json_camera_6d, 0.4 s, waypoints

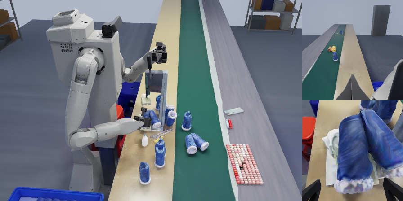R -58 155 2015, 12 2 99, 97 19 -12, 85. L 42 -249 1725, -15 56 -82, -99 -9 13, 0. Camera 1381, 0 -83 -56
{"right": {"position": [-0.058, 0.155, 2.015], "rotation": [0.188, -0.982, -0.005, 0.975, 0.187, -0.123], "gripper": 0.085}, "left": {"position": [0.042, -0.249, 1.725], "rotation": [0.003, -0.826, -0.564, -0.988, -0.090, 0.125], "gripper": 0.000}}

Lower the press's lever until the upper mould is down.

{"right": {"position": [-0.094, 0.153, 1.986], "rotation": [0.260, -0.965, -0.018, 0.945, 0.259, -0.198], "gripper": 0.086}, "left": {"position": [0.042, -0.248, 1.725], "rotation": [0.003, -0.826, -0.563, -0.988, -0.090, 0.126], "gripper": 0.000}}
